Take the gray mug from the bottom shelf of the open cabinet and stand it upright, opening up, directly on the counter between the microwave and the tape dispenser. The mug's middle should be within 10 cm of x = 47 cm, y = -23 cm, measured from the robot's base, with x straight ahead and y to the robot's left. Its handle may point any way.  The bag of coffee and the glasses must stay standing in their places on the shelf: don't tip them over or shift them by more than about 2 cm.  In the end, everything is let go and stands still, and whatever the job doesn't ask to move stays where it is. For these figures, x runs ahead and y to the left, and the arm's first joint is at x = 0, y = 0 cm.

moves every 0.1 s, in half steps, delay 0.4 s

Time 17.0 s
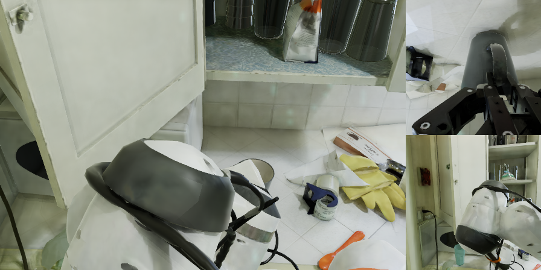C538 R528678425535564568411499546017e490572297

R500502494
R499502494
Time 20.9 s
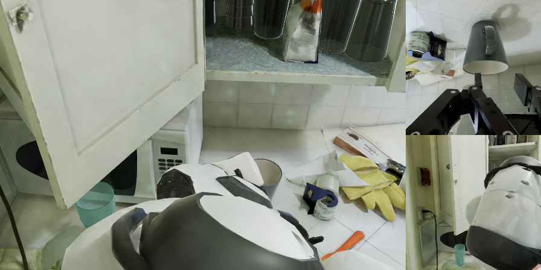C538 R525661413537563569412499548044e501563274

hold
hold
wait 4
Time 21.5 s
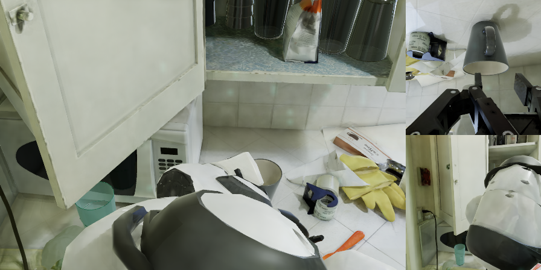C538 R525661413537563568412500548044e501563274

hold
hold
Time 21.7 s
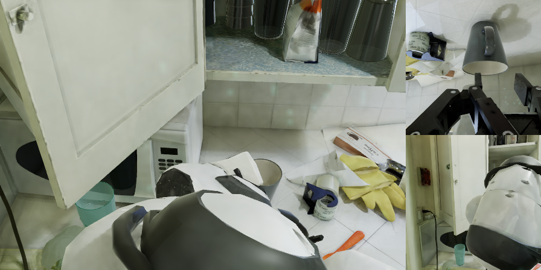C538 R525661413537563568412500548044e501563274

hold
hold
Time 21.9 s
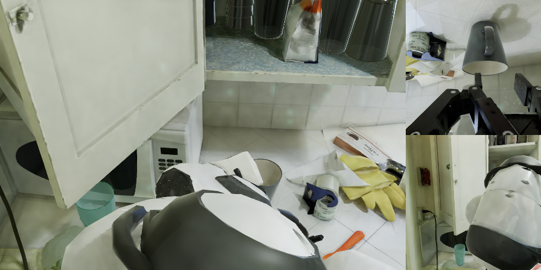C538 R525661413537563568412500548044e501563274

hold
hold
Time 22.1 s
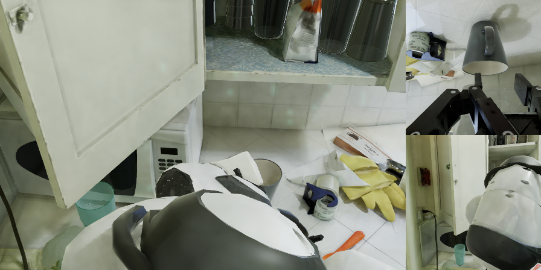C538 R525661413537563568412500548044e501563274

hold
hold
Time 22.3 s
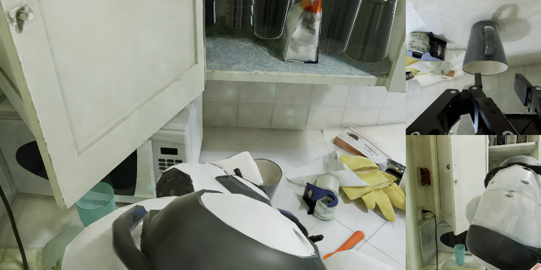C538 R525661413537563568412500548044e501563274

hold
hold
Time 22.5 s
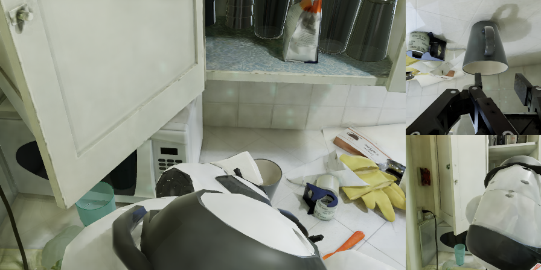C538 R525661413537563568412500548044e501563274

done
